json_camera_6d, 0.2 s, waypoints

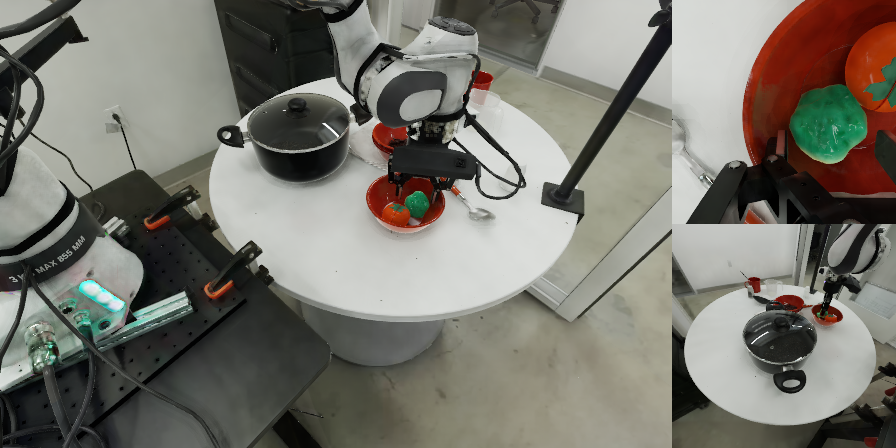R 172 -58 747, 2 66 75, -98 -15 16, 65. Camera 574, -3 -65 -76
{"arm": {"position": [0.172, -0.058, 0.747], "rotation": [-0.217, 0.738, -0.639, -0.976, -0.148, 0.160], "gripper": 0.065}}

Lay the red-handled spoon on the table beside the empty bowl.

{"arm": {"position": [0.171, -0.069, 0.734], "rotation": [-0.225, 0.745, -0.627, -0.974, -0.152, 0.169], "gripper": 0.065}}
